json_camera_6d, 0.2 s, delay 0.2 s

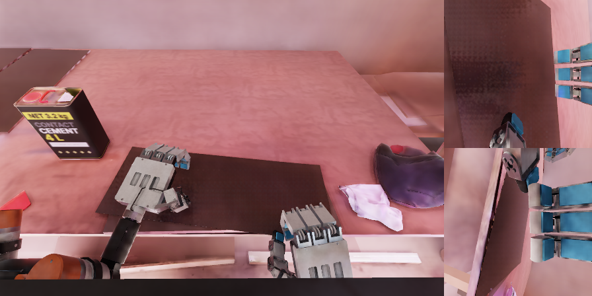R 147 196 536, -11 -10 99, -39 92 5, 0, tips -99 -76 127, -75 -73 99, -52 -91 97, -28 -106 93. L -123 114 624, 8 45 89, -29 -84 45, 80, tips -102 53 142, -121 149 144, -93 165 142, -62 177 139. Base. Head 0 47. Camera 603, 1 -68 -73
{"right": {"position": [0.147, 0.196, 0.536], "rotation": [0.913, 0.383, 0.137, -0.393, 0.918, 0.054], "gripper": 0.000, "thumb": [-0.099, -0.076, 0.127], "index": [-0.075, -0.073, 0.099], "middle": [-0.052, -0.091, 0.097], "ring": [-0.028, -0.106, 0.093]}, "left": {"position": [-0.123, 0.114, 0.624], "rotation": [-0.954, 0.295, -0.058, -0.288, -0.844, 0.453], "gripper": 0.080, "thumb": [-0.102, 0.053, 0.142], "index": [-0.121, 0.149, 0.144], "middle": [-0.093, 0.165, 0.142], "ring": [-0.062, 0.177, 0.139]}, "base": [0.000, 0.000, 0.000], "head": [0.000, 0.819]}

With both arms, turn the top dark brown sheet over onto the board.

{"right": {"position": [0.147, 0.197, 0.537], "rotation": [0.913, 0.383, 0.137, -0.393, 0.918, 0.054], "gripper": 0.000, "thumb": [-0.098, -0.076, 0.128], "index": [-0.075, -0.073, 0.099], "middle": [-0.052, -0.091, 0.097], "ring": [-0.028, -0.106, 0.093]}, "left": {"position": [-0.121, 0.097, 0.640], "rotation": [-0.961, 0.261, -0.087, -0.266, -0.799, 0.539], "gripper": 0.091, "thumb": [-0.102, 0.051, 0.143], "index": [-0.125, 0.156, 0.144], "middle": [-0.097, 0.172, 0.142], "ring": [-0.066, 0.184, 0.139]}, "base": [0.000, 0.000, 0.001], "head": [0.000, 0.817]}
